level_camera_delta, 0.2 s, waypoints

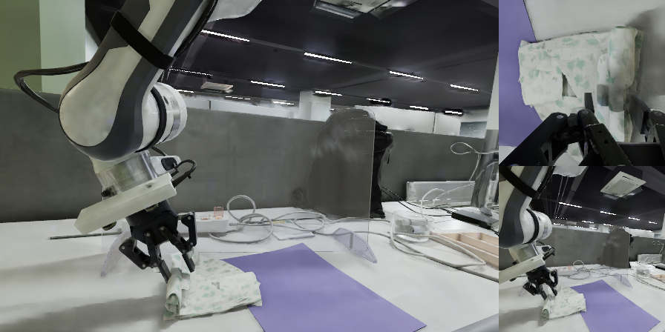R -115 244 430, 44 90 7, -89 45 -13, 42. Camera 291, 1 10 99, 100 -6 0

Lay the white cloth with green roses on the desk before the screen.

R497471499499500501540
